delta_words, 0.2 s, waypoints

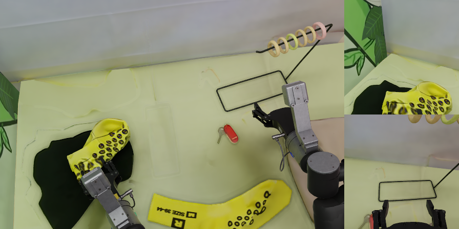R 247 942 359, -19 59 79, 97 -2 25, 70. L -189 980 203, -49 48 73, 83 -1 56, 48. Camera 1091, 0 94 33, 100 0 0

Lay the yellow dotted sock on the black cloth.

L right 2 down 16 near 3 tipnear 2 tipright 1 close 43
